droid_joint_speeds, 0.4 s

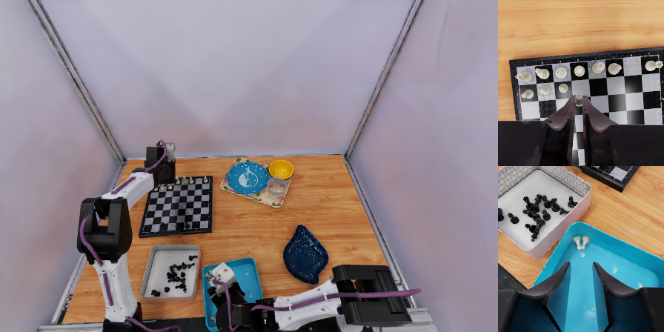R joints 90 91 37 22 48 25, 117 61 93, 75 56 -36, 60 -80 2, 27. L joints -4 118 89 -14 -1 0, 542 274 104, 73 -3 -68, -5 -100 -1, 8. Camera -108 -16 886, 67 -4 -74, -4 -100 1

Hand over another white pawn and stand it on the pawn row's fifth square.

[0.00, 0.00, 0.00, 0.00, 0.00, 0.00, 0.67, 0.00, 0.00, 0.00, -0.01, 0.00, 0.00, 1.00]
